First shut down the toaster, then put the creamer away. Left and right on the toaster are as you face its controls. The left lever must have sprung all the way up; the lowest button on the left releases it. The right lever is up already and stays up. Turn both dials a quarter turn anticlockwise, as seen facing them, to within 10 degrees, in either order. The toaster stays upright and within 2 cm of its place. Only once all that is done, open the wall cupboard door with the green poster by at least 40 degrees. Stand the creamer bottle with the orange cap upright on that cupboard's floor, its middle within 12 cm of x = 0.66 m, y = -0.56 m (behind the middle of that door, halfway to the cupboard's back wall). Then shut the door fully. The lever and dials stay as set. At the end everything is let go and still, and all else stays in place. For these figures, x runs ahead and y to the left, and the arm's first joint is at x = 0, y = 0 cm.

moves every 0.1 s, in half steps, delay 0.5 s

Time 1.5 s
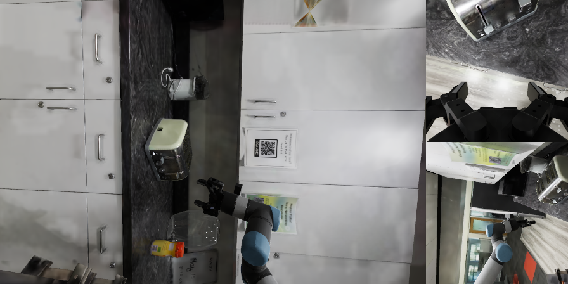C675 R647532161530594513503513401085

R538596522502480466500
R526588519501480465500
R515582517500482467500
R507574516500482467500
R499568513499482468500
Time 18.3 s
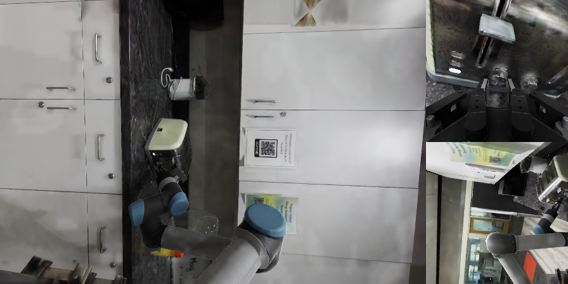C675 R689585166581557512540461417025

R501498503477498488490
R501498503485500493490
R501498503493500496490
hold
hold
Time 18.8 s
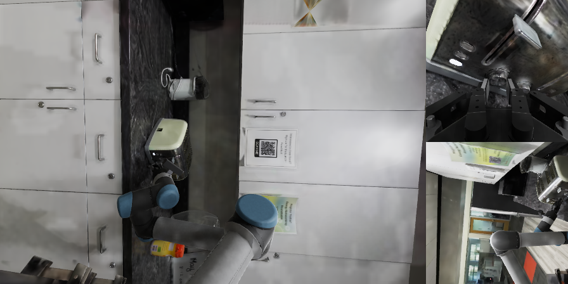C675 R689585166588548499533436430025

hold
hold
hold
hold
R501498503500500500519
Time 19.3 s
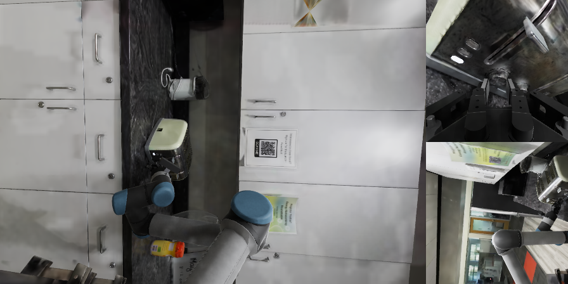C675 R689585166590544495531430436025

R501498503500500500519
R501498503500500500519
R501498503500498500519
R499498502500498500513
hold
hold
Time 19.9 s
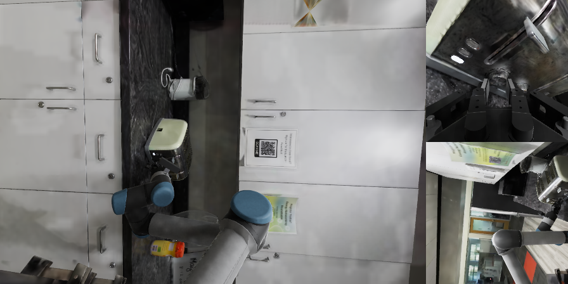C675 R689585166590543495530429436025

hold
hold
hold
R502498497
hold
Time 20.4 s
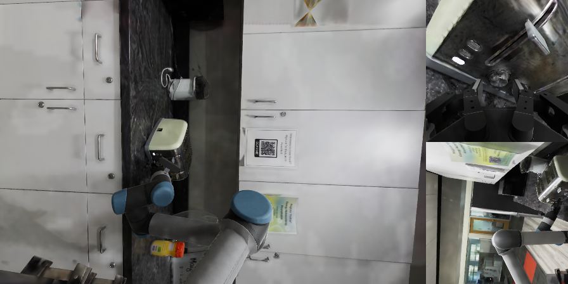C675 R689585167590543495531429436044

R492498490508502503500
R482500484515500507500
R473500479521500511500
R481502478533500516500
R488502478541500521500
R497504482549500524500
R502504482554500527500
R506504483556500528500
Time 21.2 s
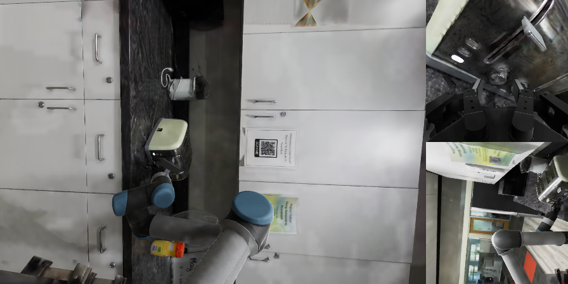C675 R688585165589544496532431435044

R506504483557500529500
R508502484557500529500
R508502484559500530500
R508502484559500530500
R508502484559500530500
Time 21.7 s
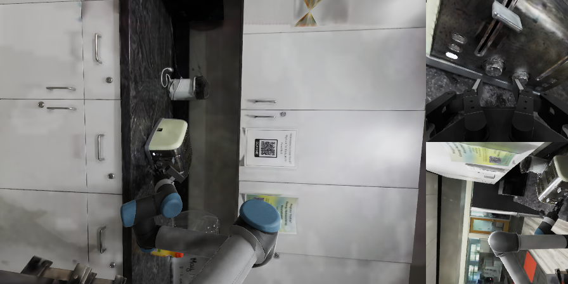C675 R686585162584553507538450422044

R508502484559500530500
R508502484557500529500
R508500484557500529500
R508500484557500529500
R511498483558500527500
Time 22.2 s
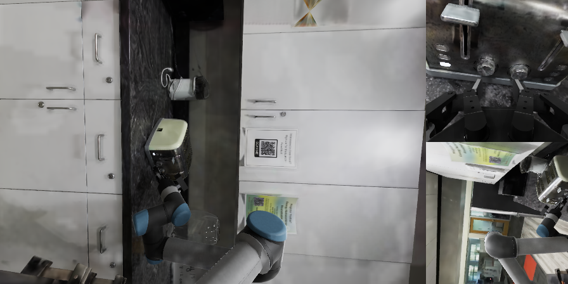C675 R688585160576560525543482412044

R511498483560500528500
R511500483560500528500
R509502482557500529500
R507504485544500523500
R506504487543500522500
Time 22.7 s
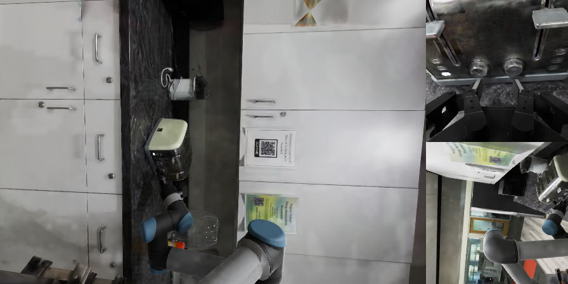C675 R689586157566561543544515411044

R505506489539500520500
R506506490537500521500
R507508493530500516500
R509508496523500512500
R510508499515500510500
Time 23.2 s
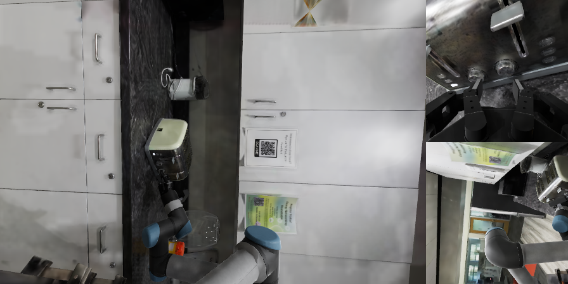C675 R690585155559554560540546420044

R511508502512500507500
R510508504510500506500
R510508504508500505500
R508508503507500504500
R508508503507500504500
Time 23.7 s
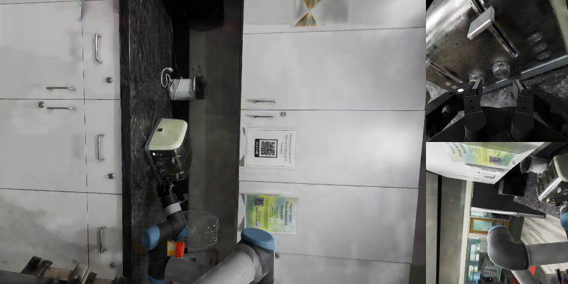C675 R691584153554548569535562430044

R508508503507500504500
R508508503506500506500
R508508503506500506500
R508508503506500506500
R508508503507500504500
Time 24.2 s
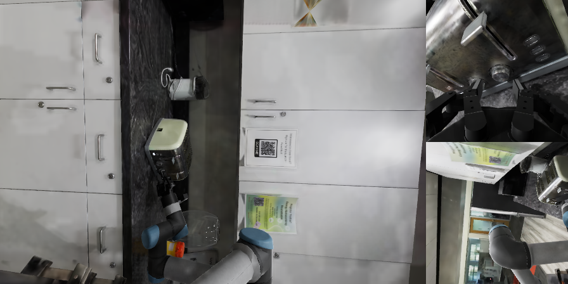C675 R693584154553546571534566433044

R507508504507500504500
R507508504507500504500
R505508503
R503508502
R502508501
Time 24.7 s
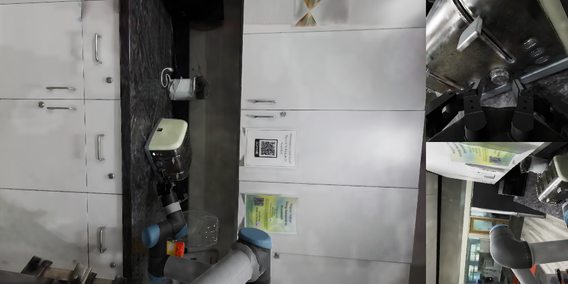C675 R694584154552545573533568435044

R500510500
R500508500
R500506500
R500504500
hold
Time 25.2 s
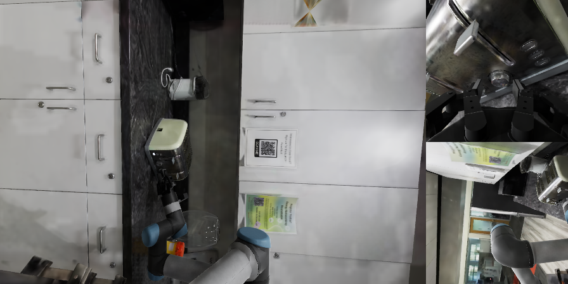C675 R695584154552543574532570436044

hold
hold
hold
R499498502
hold
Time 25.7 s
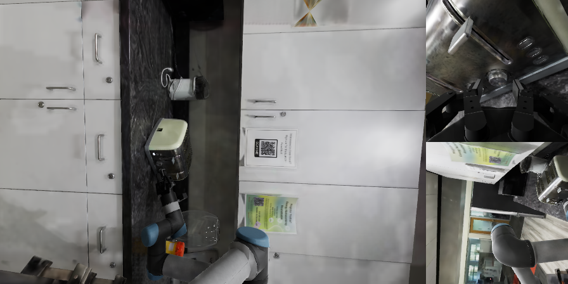C675 R695585154552543574531571437044

R499498502498500499460
R499498502498500499460
R499498502498500499460
hold
R499496502500500500470
R497496501500500500475
R499496502500500500475
R499496502500500500475
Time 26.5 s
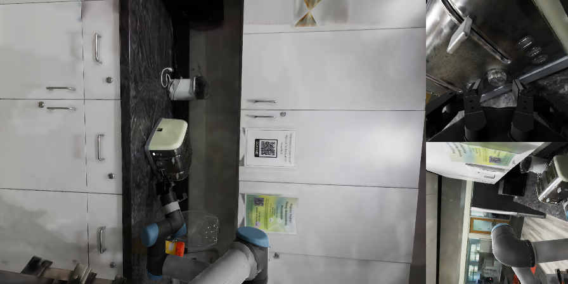C675 R695586154552543574531571437036

R499496502
R499496502
R499496502
R499496502
R499494502498500499490
R499494502497500498490
R499492502493500496490
R502492501490500494490
R502492501486498491490
R502492501482498491490
R502492501479498489490
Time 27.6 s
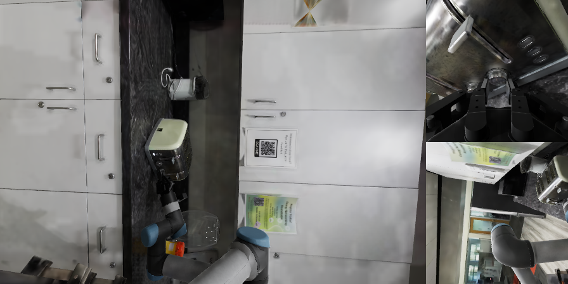C675 R695585154552544573531570436025

R502492501475500487490
R502492501472500485490
R502492501470500484490
R502492501468500483490
R502492501467498482490
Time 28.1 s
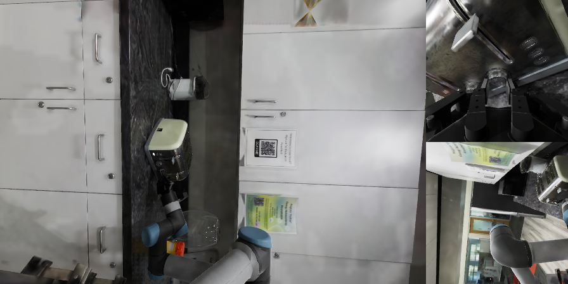C675 R694585154553547571533566432025

R502492501463498479490
R502492501462498478490
R502492501460498477490
R502492501457500478490
R502492501456500477490
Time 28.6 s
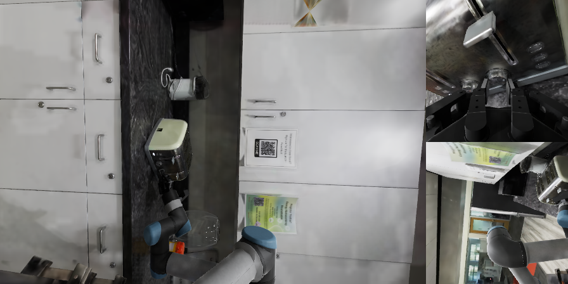C675 R694586154556553563537553423025

R502490501454500476490
R502490501452500475490
R502490501450498474490
R502490501449498473490
R502490501447498472490
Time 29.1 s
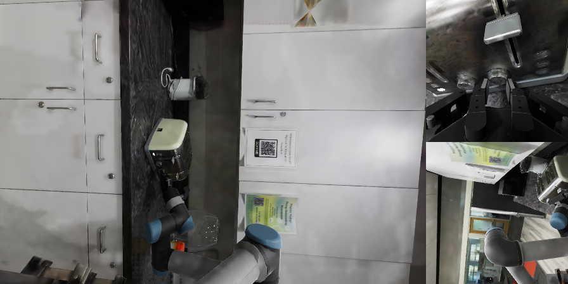C675 R694586154562559552541532415025

R502490501445498470490
R502490501445498470490
R502492501444500472490
R502494501444500472490
R502494501444500472490
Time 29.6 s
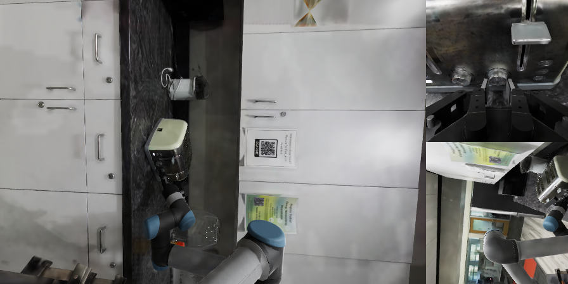C675 R694586154569562537544505410025

R502494501444500472490
R503494502445500470490
R503494502447500472490
R503496502449500473490
R503496502452498475490
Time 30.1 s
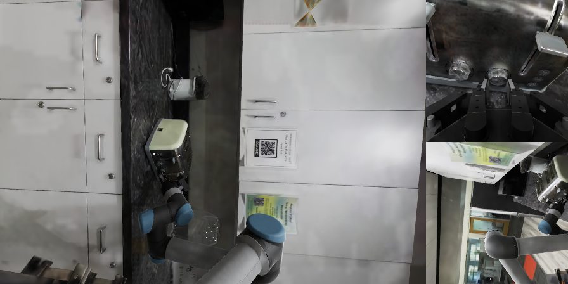C675 R695585153578560519542473414025

R503498502460498477490
R503498502467498482490
R503498502478500486490
R502498504486500491490
R502498504492500495490
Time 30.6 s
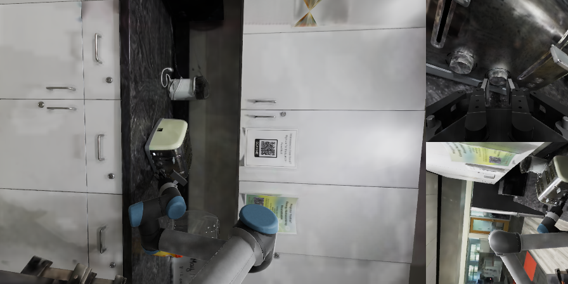C675 R695585153585552503537444426025

R502498504
R502498504
R502498504
R502498504
R502498504
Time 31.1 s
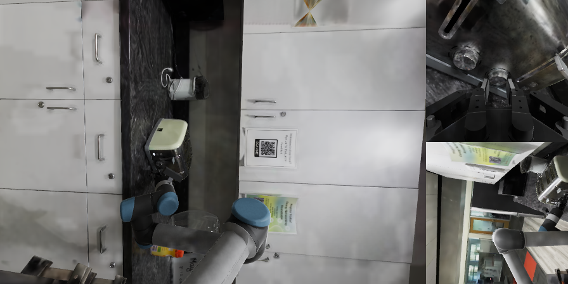C675 R695585153589545496532430436025

R502496504
R502496504
R503498502
R502500501
hold
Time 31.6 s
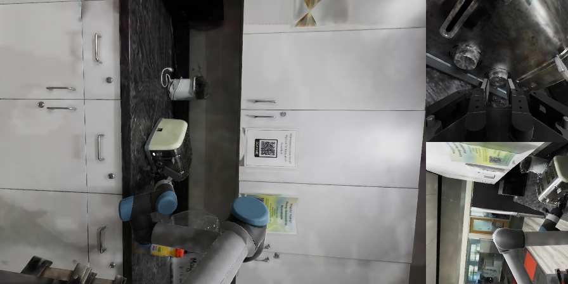C675 R695585153590544495531429437025

hold
hold
hold
hold
R502502501
R502504501
R502504501
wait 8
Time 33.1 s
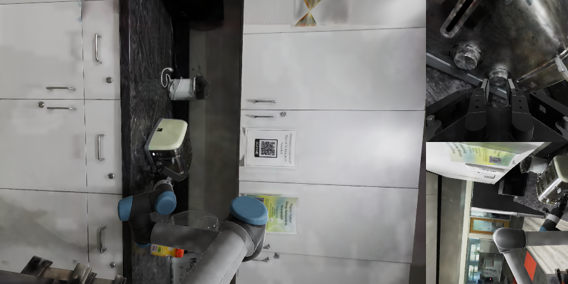C675 R694585153590543495531428437025

R502504501502498501519
R502504501502498501519
R502504501502498501519
R502504501502500501519
R500504500502500501513
R501504498
R499506497
R498506499
R499504497
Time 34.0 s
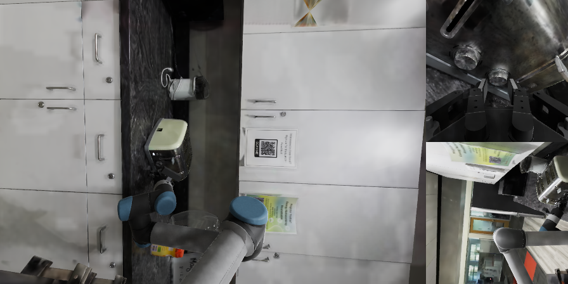C675 R695585153590543495531428437037

R499504497
hold
hold
R487492494
R476484490
R461456483506500501500
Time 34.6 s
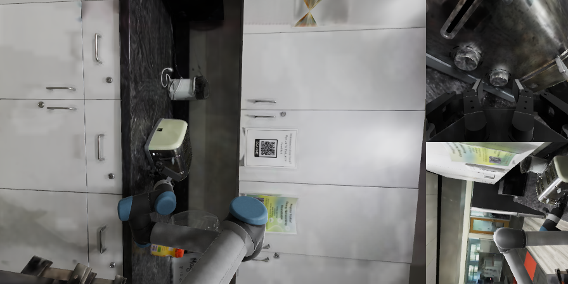C675 R695586153590543495531429437044

R451428476512498503500
R450388478528498508500
R453356480539496513500
R457334478550498515500
R468364483542498512500
R471356479544500513500
R471354463543502510500
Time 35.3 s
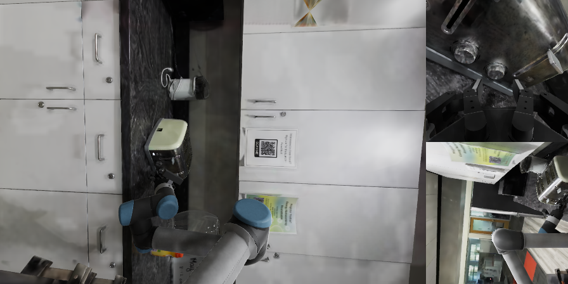C675 R691583151589545496532431435044

R472342447544506509500
R473340422539512506500
R480376433529510502500
R481380417524514499500
R485384403521516497500
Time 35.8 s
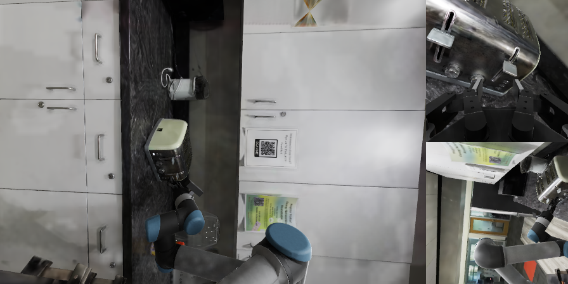C675 R685562148586551508537449423044

R485376384519520496500
R485370370518524495500
R488398398513520494500
R487396393513520494500
R486394390513522494500
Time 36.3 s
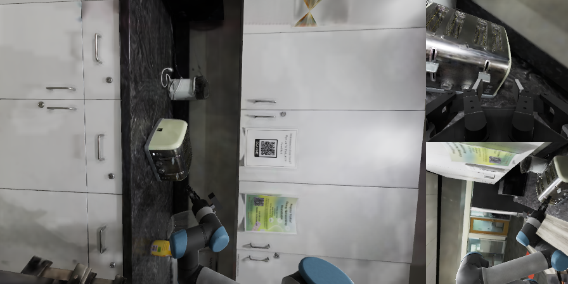C675 R682542138584552513535466413044

R487384378516524493500
R487374367516526493500
R489398397513520494500
R490396392513520494500
R489392389513520494500
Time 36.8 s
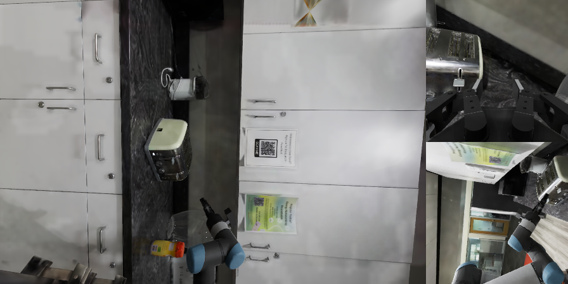C675 R680526121587549508524473407044

R488382377514522492500
R487372367514526492500
R489396397511520493500
R489394394511520493500
R489390389513522494500
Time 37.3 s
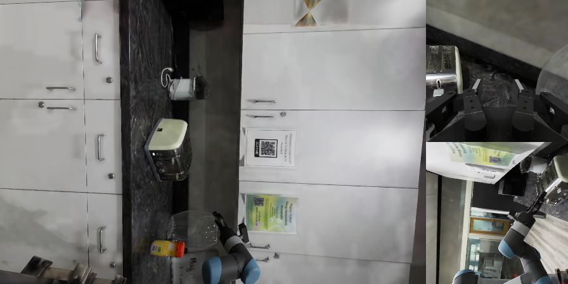C675 R679511104588547502512481403044

R488380377513524494500
R487370367516526493500
R488396395510520495500
R487392393511520493500
R486390390511520493500
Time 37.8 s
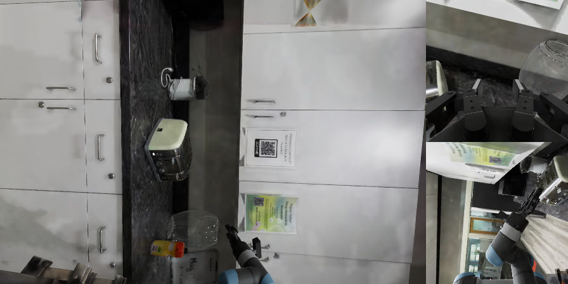C675 R677496086589545495501488401044

R487380378514524492500
R490402404510518495500
R491426431508514495500
R493452462504508498500
R496470483
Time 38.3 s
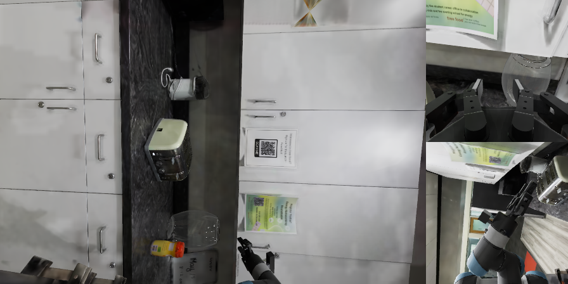C675 R676480068589544488489495401044

R497480493
R498486499
R497488501
R499492502
R499496502
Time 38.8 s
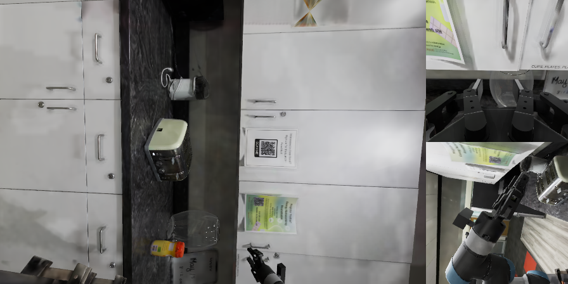C675 R675469055589543483480501402044

hold
hold
hold
hold
hold
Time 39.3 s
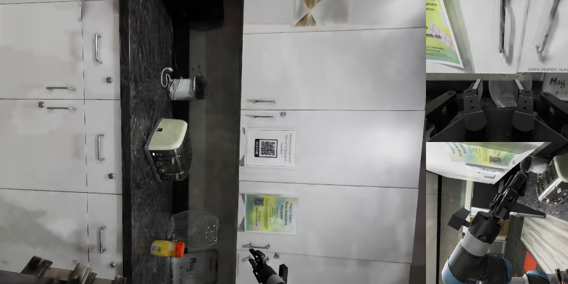C675 R674466054589542482479501402044

R500504500
R500504500
R500504500
R502504501
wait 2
R518490495
R534478488
R558460480
R576446472
R585440470
R588438473
R578444478
R568450481
R552462488
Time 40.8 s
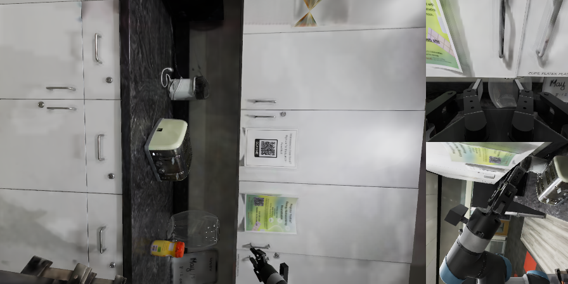C675 R678464053589542482479501402044

R541470491
R527480495498500499460
R517486496498500499460
R510490499500500500460
R506494499
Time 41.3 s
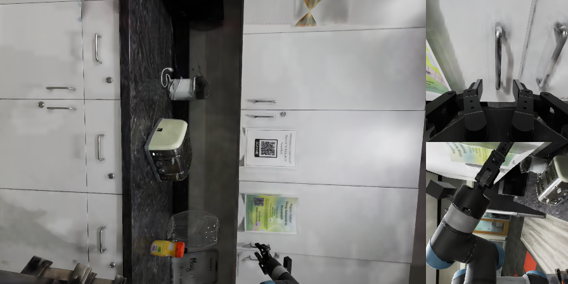C675 R689456049589542482479501402044

R503494499500500500470
R503496499500500500484
R497496501500500500491
R497496501500500500491
R497496501500500500491
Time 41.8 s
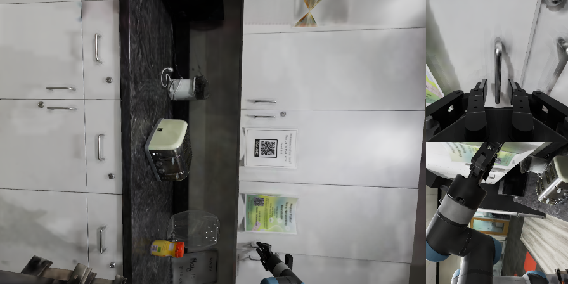C675 R693454048589542482479501402030

R497496501
R497496501
R497496501
R497496501
R497496501
R497496501
R497496501
R497496501
R497496501
R497496501
R497496501
R497496501
R488492504
R480490506497502501491
R469490511
R461490513497504501491
R454490516498506499491
R463490514
R460490515
R459490517498504499492
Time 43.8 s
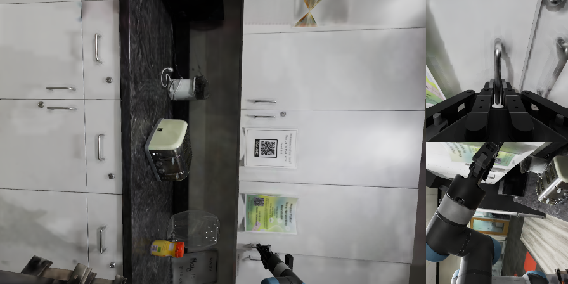C675 R693454048588543481479501402008

R458490518498504499491
R454490521498506499492
R457490520
R456490522499506497492
R455490523499506497491
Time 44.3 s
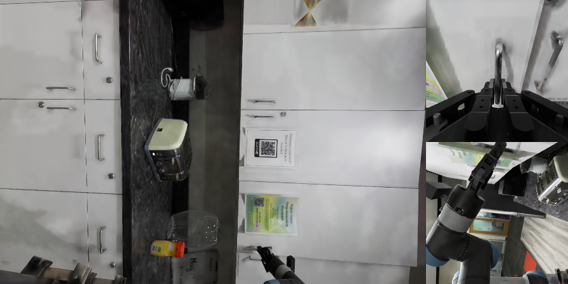C675 R687454050588543479477500403008

R454490525499506497492
R454490525
R452490527499506497492
R456490525
R458490526
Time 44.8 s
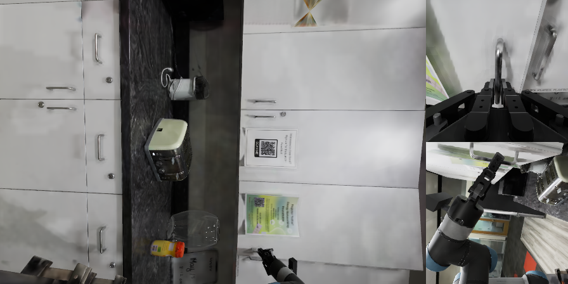C675 R681454053587543477474500403008

R457490527498504499492
R457490527498506499492
R456490529498506499492
R455490531498506499492
R459488528
